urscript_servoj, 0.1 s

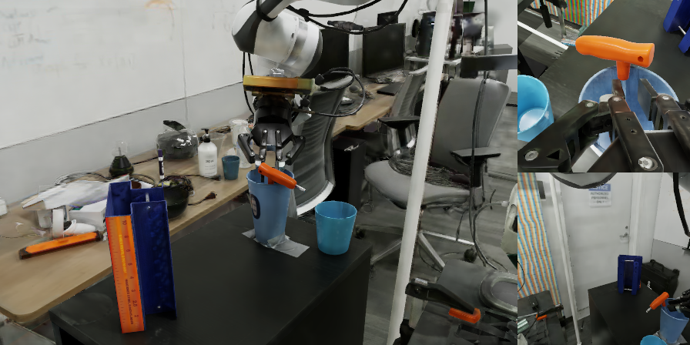R joints -29 52 0 -74 25 79 24, 529 -147 141, -40 70 -59, 86 51 2, 21. Camera 81 565 475, 51 -78 -36, -83 -55 0
servoj([-0.5019, 0.9025, 0.0030, -1.2918, 0.4442, 1.3737, 0.4206])
rq_move(194)

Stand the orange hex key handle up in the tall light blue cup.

servoj([-0.5287, 0.9251, -0.0007, -1.1272, 0.4567, 1.2183, 0.4696])
rq_move(133)
